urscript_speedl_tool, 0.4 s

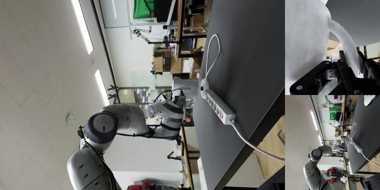R 1075 147 -142, 79 58 -20, 26 -2 97, 26. Camera 300, 97 -11 -20, 11 99 0

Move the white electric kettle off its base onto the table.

speedl(in_tool([-0.001, -0.001, 0.000, 0.00, 0.00, -0.01]), a=5)
rq_move(255)
